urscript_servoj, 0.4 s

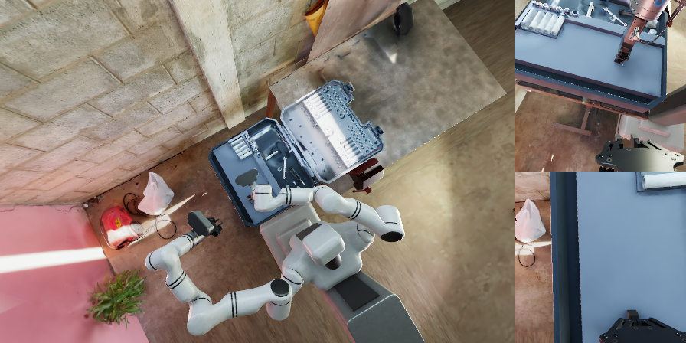R joints 122 107 -144 -23 -72 -86 241, 341 122 49, 7 7 -100, -4 -100 -8, 1. L joints -43 -42 108 60 62 105 -109, 314 325 128, 1 -41 -91, -97 -24 10, 19. Camera 320 122 1086, 11 -6 -99, -51 -86 0
servoj([2.1365, 1.8661, -2.5130, -0.4070, -1.2637, -1.5042, 4.2141]) # right
rq_move(250) # right
servoj([-0.7488, -0.7264, 1.8818, 1.0410, 1.0743, 1.8280, -1.8982]) # left
rq_move(177) # left

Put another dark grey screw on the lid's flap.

servoj([2.1782, 1.8484, -2.4982, -0.3540, -1.2492, -1.5599, 4.1837]) # right
rq_move(255) # right
rq_move(176) # left
